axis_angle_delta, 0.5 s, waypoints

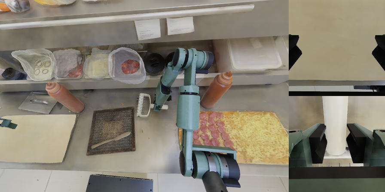R 574 -271 55, 0 21 -98, -100 1 0, 23. L 407 457 107, 0 1 -100, 2 -100 -1, 75. Camera 290 -275 624, 52 10 -85, 7 -99 -8

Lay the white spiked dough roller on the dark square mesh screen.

right position: -6.2 17.2 0.0; rotation: -0.04 0.08 1.00 6.8; gripper: 0.0
left position: 0.1 0.1 0.2; rotation: 0.32 -0.87 0.36 0.1
